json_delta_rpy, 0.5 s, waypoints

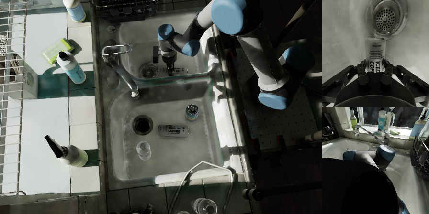R 461 -176 43, -10 24 -96, -16 -96 -23, 54. Camera 596 414 1309, -4 -30 -95, -99 13 0

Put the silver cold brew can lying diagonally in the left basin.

{"arm": {"position": {"x": -0.9, "y": 1.3, "z": 91.5}, "rotation": {"roll": -0.3, "pitch": -0.1, "yaw": -0.4}}}
